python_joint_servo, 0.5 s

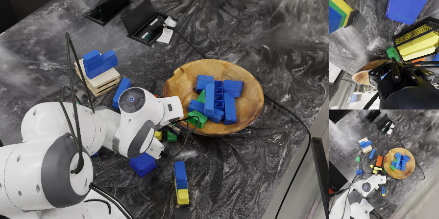R joints -22 -29 43 -169 27 172 6, 430 56 68, 48 -9 -87, 20 98 1, 0. Camera -258 -250 1070, 58 27 -77, 43 -90 0
arm.servo_j([-0.385, -0.499, 0.747, -2.942, 0.474, 3.005, 0.104])
arm.gripper.move(0.000)

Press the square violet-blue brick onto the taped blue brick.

arm.servo_j([-0.649, -0.614, 1.073, -2.879, 0.486, 2.905, 0.425])
